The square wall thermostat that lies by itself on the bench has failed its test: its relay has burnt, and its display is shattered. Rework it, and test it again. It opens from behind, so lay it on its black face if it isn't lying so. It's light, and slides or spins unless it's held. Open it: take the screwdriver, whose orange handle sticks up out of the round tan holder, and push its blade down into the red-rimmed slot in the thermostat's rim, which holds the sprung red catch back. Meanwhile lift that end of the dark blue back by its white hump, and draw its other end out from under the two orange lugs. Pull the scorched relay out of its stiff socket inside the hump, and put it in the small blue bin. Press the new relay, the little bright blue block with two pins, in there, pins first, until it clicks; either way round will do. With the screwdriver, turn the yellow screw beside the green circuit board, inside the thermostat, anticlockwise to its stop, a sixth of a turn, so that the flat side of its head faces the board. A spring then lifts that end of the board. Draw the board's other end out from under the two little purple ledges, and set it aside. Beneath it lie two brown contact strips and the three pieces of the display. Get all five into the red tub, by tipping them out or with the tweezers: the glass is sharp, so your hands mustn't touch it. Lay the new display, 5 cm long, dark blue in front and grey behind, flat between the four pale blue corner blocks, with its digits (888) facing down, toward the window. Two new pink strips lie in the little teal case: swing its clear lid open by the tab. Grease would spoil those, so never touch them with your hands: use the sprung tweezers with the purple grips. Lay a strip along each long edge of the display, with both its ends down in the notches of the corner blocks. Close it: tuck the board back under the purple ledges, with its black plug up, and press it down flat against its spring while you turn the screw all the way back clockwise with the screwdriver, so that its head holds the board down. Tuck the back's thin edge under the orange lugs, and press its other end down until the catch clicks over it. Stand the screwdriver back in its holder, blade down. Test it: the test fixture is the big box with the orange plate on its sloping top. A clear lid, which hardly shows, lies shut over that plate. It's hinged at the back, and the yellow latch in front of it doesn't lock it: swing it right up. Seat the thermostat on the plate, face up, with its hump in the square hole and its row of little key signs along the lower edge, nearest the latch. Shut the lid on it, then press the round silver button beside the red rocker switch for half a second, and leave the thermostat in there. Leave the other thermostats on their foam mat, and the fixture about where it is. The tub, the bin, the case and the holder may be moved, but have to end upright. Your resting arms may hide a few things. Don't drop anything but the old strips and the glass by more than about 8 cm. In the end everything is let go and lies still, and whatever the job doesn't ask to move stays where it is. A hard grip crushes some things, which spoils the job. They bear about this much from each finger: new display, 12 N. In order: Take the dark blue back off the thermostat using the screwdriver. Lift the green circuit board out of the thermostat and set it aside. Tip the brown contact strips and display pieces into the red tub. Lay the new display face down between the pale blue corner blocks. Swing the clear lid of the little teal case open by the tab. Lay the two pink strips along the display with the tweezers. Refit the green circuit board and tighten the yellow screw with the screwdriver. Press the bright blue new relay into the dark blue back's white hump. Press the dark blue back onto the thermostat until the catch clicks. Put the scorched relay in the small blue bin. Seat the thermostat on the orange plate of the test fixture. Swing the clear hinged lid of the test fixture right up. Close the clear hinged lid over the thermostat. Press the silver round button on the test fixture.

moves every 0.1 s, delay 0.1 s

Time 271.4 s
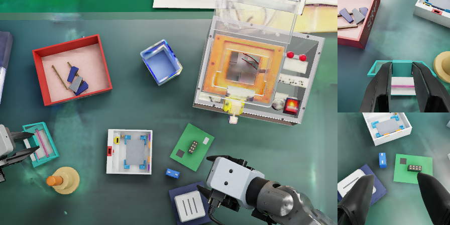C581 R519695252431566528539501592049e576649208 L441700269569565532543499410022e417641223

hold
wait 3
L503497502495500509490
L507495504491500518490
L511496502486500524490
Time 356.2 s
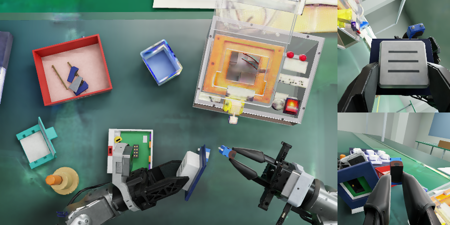C581 R526668262411484543544490589013e570658200 L511679254590474534492412454050e445678204

R470479552462498503490
R464490551461499499490
R460506548462502489490
R461519546464503481490
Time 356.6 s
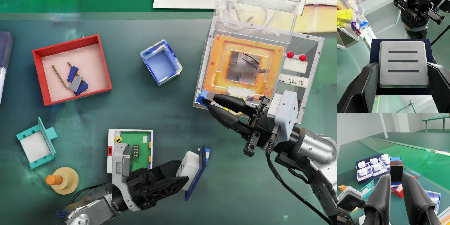C581 R514658280410496544541528587013e573652219 L511679254590474534492412454050e445678204

R466534542467506473490
R470543539469508469490
R479550535476510465490
R486551532483512462490
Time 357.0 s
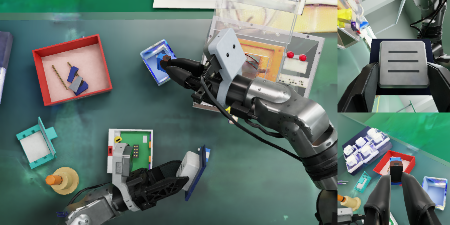C581 R500666294417537541554544571013e563648242 L511679254590474534492412454050e445678204

R496553529490513461490
R502551529495513460490
R510553528499513459490
R513554527501513459490
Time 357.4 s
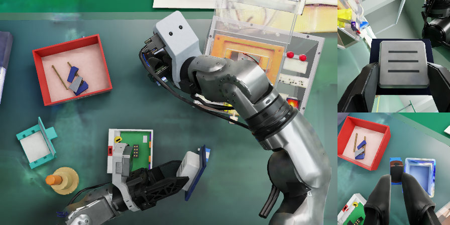C581 R495685301446574539577525559012e545644254 L511679254590474534492412454050e445678204

R515534521502510473490
R517511518504507486490
R514494515505504496490
R504490510504502499490
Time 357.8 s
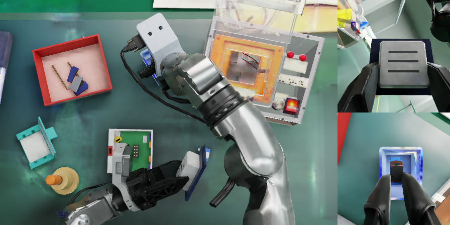C581 R498698304473587540585503552012e531644257 L511679254590474534492412454050e445678204

R502490509503501499490
R501490508503501499490
R501493506
R500496503
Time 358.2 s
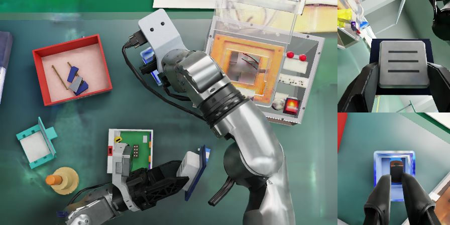C581 R499696306474587542586501551012e531643257 L511679254590474534492412454050e445678204

R499497502
R499498501
hold
hold
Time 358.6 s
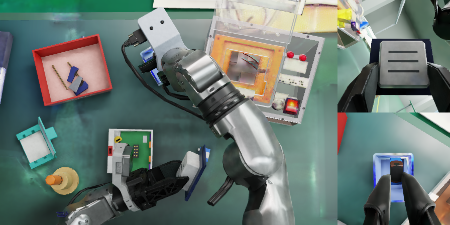C581 R499695307474586543586500551012e531643257 L511679254590474534492412454050e445678204

hold
R503503496
R506505491
R504517492
R499526494
R498520500
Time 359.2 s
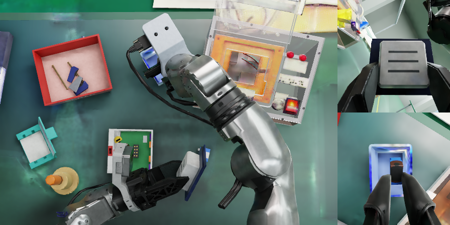C581 R501699305475587543586500551012e533645257 L511679254590474534492412454050e445678204

R502511501
R502504501
R500503499
R501503499
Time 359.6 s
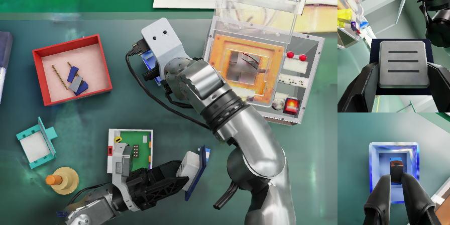C581 R500702305474586543586500551012e532647256 L511679254590474534492412454050e445678204

R500502499
R500502499
hold
hold
